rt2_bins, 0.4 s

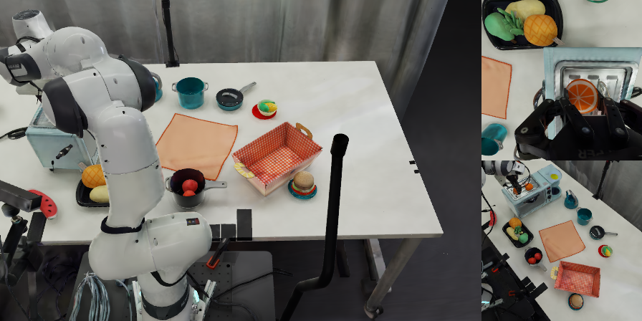R 571 375 235, 1 2 -100, 5 100 2, 47. Camera -450 -179 1157, 65 -1 -76, -2 -100 0

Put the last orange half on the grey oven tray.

0 128 131 120 128 128 128 235
